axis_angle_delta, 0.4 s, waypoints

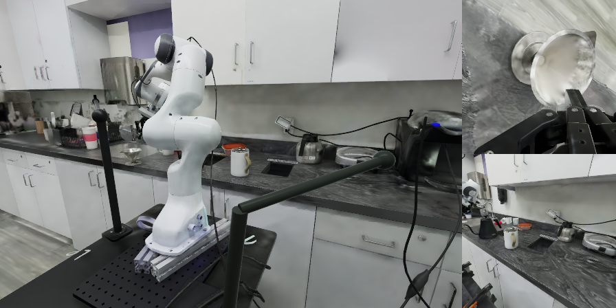R 357 574 159, -28 44 -85, -46 72 52, 1. Camera -553 -419 389, 88 39 -26, 41 -91 0

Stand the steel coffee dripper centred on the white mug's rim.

position: 0.4 -0.8 -5.7; rotation: -0.77 0.42 -0.48 0.1; gripper: 3.5
